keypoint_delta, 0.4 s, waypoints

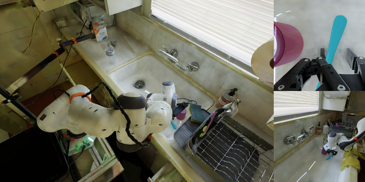R 257 983 485, 20 95 -26, -77 -1 -64, 43. Camera 1006, 0 79 61, 100 0 0

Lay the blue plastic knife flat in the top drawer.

R506524505501497497509499502
